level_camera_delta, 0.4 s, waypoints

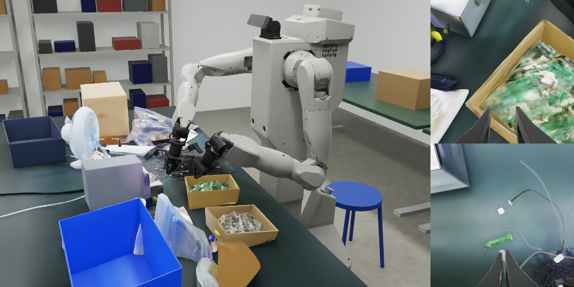R -223 833 1885, -30 95 -7, -28 -1 96, 3. L -73 752 1669, -42 82 37, 65 -1 76, 24. Camera 892, 0 34 94, 100 0 0

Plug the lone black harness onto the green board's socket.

R498504504499501501497 L500500500500500500501
